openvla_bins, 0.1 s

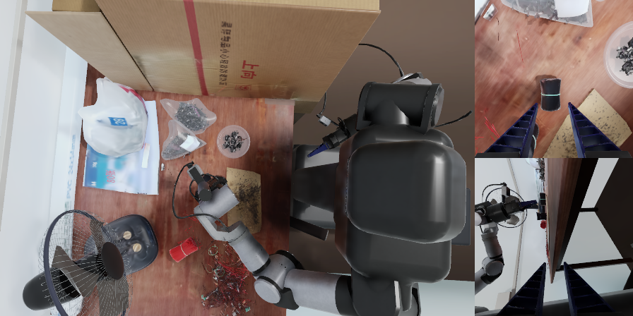R 288 -12 1158, -87 48 8, 10 2 100, 29. L -104 96 1099, -18 -18 97, 80 -60 3, 50. Camera 1163, 0 -7 -100

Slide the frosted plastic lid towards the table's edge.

128 128 128 128 128 128 70 129 117 129 133 130 123 74
